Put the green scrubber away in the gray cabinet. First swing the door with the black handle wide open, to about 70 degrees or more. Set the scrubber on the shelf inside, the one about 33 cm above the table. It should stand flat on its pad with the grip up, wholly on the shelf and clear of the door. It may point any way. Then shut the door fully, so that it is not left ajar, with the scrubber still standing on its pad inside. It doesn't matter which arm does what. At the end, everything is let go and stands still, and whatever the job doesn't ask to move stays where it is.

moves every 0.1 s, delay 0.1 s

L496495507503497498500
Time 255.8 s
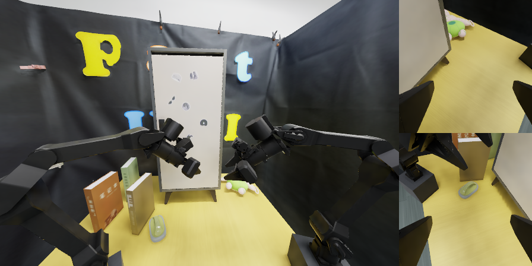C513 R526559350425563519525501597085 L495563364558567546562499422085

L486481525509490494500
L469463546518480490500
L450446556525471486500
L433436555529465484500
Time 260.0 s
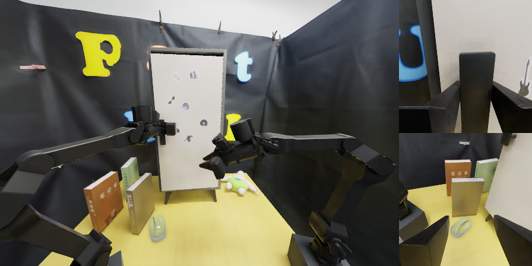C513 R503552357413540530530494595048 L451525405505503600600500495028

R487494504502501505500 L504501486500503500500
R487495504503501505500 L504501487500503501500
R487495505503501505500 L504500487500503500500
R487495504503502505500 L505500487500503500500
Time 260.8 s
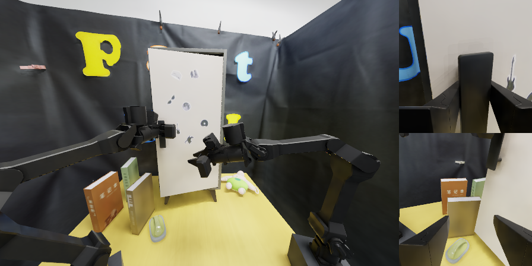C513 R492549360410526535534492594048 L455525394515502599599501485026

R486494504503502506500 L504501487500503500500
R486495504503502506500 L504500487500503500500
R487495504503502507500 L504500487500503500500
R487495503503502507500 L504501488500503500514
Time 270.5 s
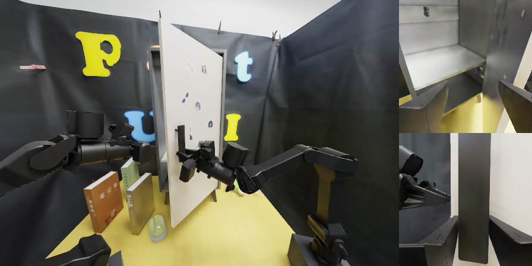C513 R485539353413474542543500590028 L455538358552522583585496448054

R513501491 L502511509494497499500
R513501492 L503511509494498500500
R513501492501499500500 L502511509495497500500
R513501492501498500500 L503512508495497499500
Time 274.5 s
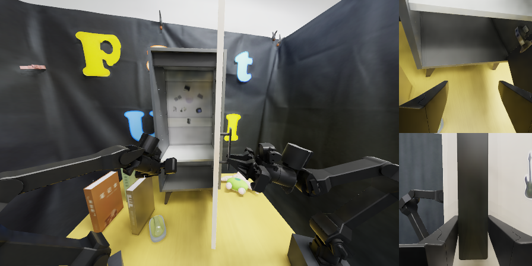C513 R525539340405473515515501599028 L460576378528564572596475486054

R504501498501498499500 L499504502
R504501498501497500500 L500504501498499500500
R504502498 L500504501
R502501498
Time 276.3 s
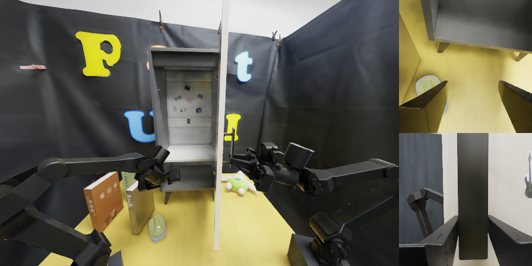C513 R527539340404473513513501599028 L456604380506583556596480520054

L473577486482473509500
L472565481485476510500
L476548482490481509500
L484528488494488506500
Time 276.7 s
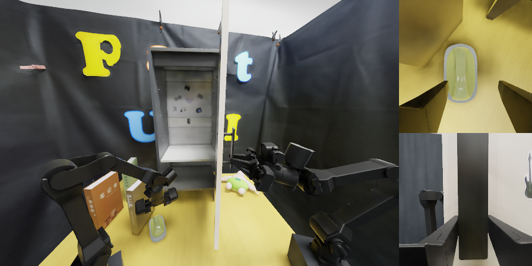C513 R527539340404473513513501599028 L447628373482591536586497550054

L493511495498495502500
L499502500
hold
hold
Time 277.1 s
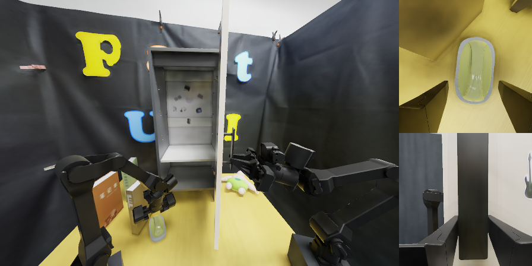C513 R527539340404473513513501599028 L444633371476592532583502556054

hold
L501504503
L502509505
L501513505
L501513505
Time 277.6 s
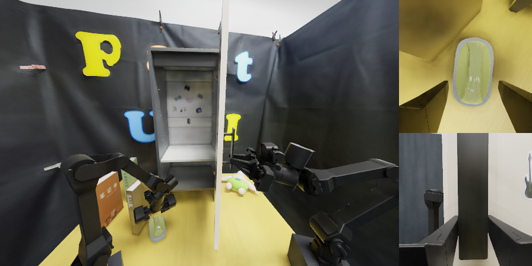C513 R527539340404473513513501599028 L445636373476592532583502556054

L501513505500499500500
L500513505
L499514505
L498514505
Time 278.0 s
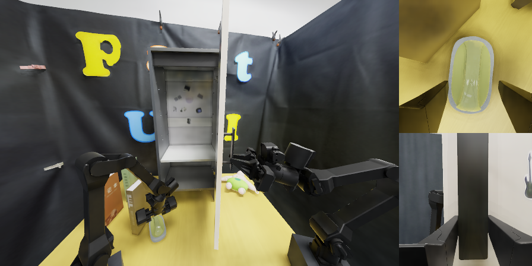C513 R527539340404473513513501599028 L445642375476592532582502557054

L497514503
L497514503
L498512503
L498511503
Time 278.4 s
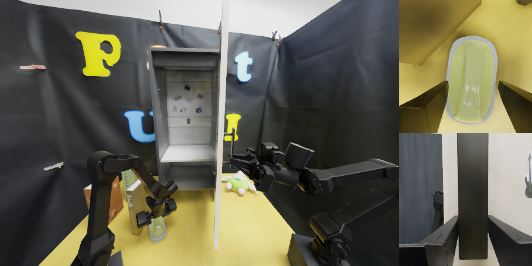C513 R527539340404473513513501599028 L444646376476592532582502557054

L497509503
L498509502
L499505501
L499502500
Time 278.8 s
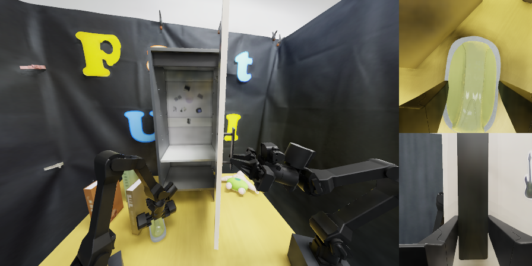C513 R527539340404473513513501599028 L443650377476592532582502557054

L500500500500500500460
L500500500500500500460
L500500500500499500468
L500500500500499500490
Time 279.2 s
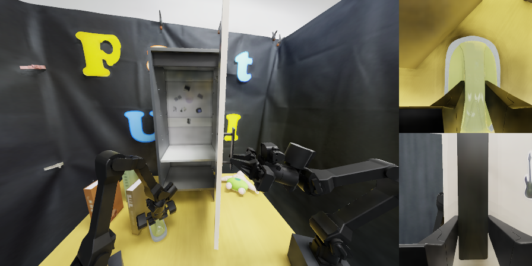C513 R527539340404473513513501599028 L443650377476592532582502557016

L500500500500500500494
L499500500500500500495
L499501499500500500495
hold
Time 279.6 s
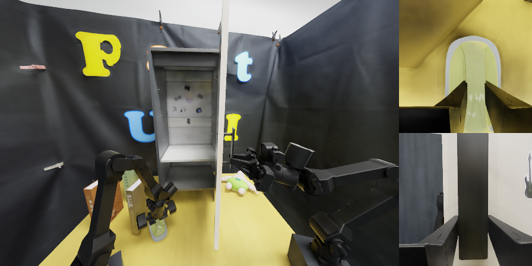C513 R527539340404473513513501599028 L443650377476592532582502557013

hold
hold
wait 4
L501494500
L500489500
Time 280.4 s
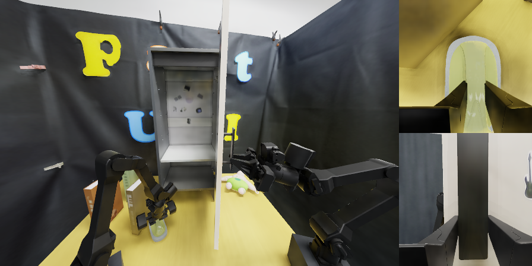C513 R527539340404473513513501599028 L443650377476592532582502557013

L501481501
L501477501
L501479501
L500483501
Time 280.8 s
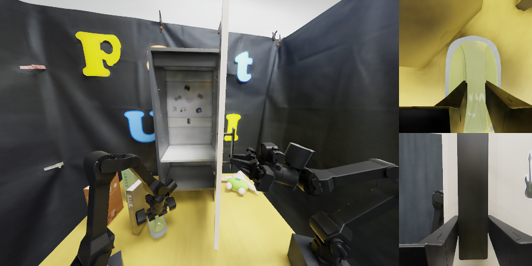C513 R527539340404473513513501599028 L443643377476592531582502557013

L501490502
L500496501
hold
hold
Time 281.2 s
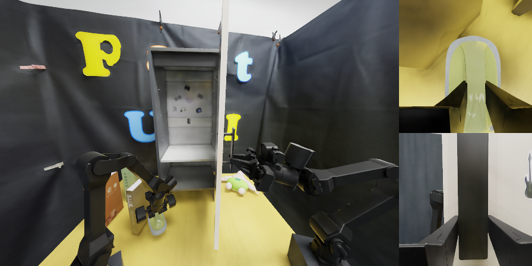C513 R527539340404473513513501599028 L443640377476592531582502557013

L503500502500502500490
L512501505499508500490
L523501510498516499490
L533502513498523499490
L542503514498529499490
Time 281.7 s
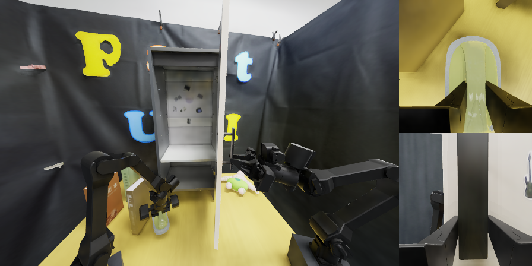C513 R527539340404473513513501599028 L451641380483593533591503541013

L548503514499533499490
L552504512499536499490
L554504510500537499490
L553503508502536499490
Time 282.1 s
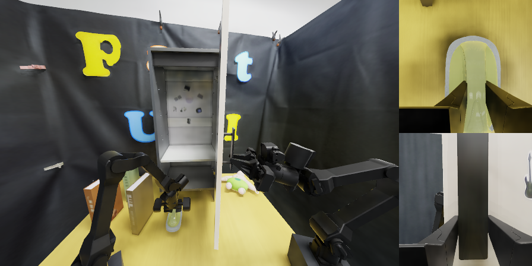C513 R527539340404473513513501599028 L471643385501594535600501493013

L548502506503532499490
L541502503503527499490
L532501501502521500490
L519501500501513500490
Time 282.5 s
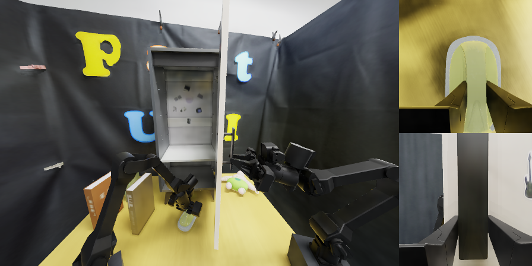C513 R527539340404473513513501599028 L486644387515593534591501458013

L508500501501505500490
hold
hold
hold
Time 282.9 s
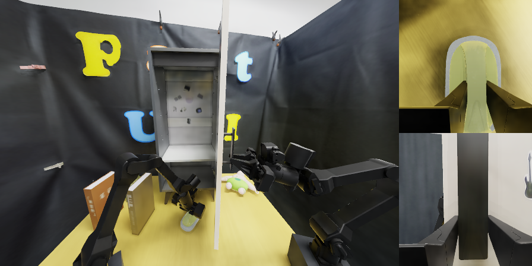C513 R527539340404473513513501599028 L489645387517593534587501451013

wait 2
L500504500
L500510500
L500512499
L500510499
L499508500
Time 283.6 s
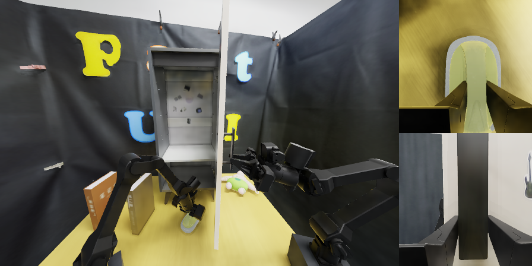C513 R527539340404473513513501599028 L489648387518592534587501451013

L499509499
L500505499
L500502499
L499501500500501500525
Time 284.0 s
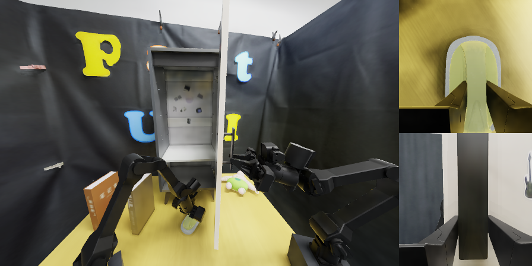C513 R527539340404473513513501599028 L489650387518592534587501451013

L499501499500501500525
L499501499500500500520
hold
hold
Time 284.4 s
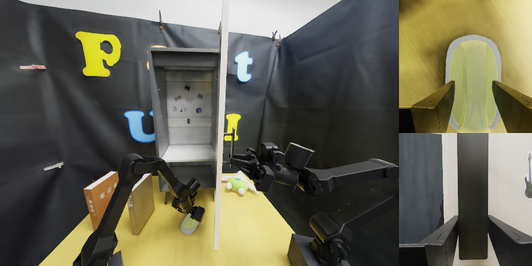C513 R527539340404473513513501599028 L489650387518592534587501451038

hold
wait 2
L500500500505500497500
L501499501510500494500
L500500501513500493500
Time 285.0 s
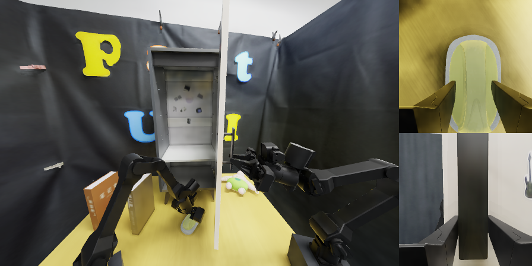C513 R527539340404473513513501599028 L489650387521589540587501451038

L501498502514500492500
L500498501514500492500
L500498501513500492500
L501499501513500492500
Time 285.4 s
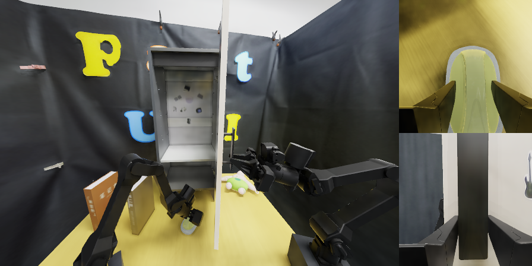C513 R527539340404473513513501599028 L489650387530577556587501451038

L500500501513500493500
L500499501513500493500
L500499501514500493500
L500499501514500492500
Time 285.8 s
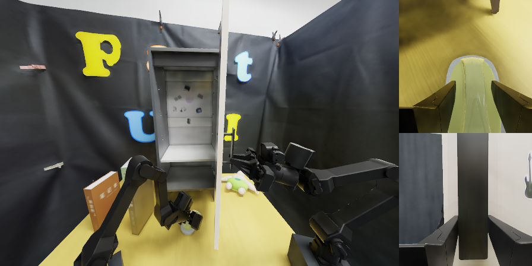C513 R527539340404473513513501599028 L490650388538562569587501452038

L501498501513500492500
L500499501508500495500
hold
L500500500500500500469
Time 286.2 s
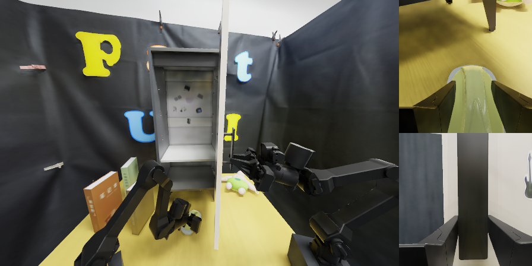C513 R527539340404473513513501599028 L490649388542550576587501451038

L500500500500500501469
L500500500500500500484
L500500500500500500494
L499500500500500500495
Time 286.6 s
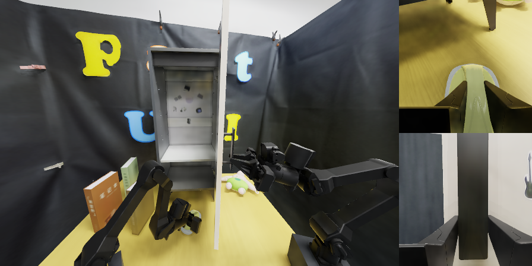C513 R527539340404473513513501599028 L490649388542551575587501451013

L500500500500500500495
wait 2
L500494500
L501488500
L500482500
L499478500
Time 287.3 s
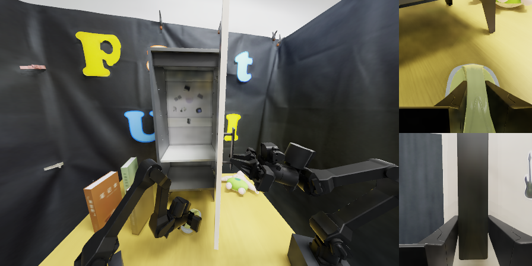C513 R527539340404473513513501599028 L490645388542551575587501451014

L499480500
L499484500
L500492499
L500497499
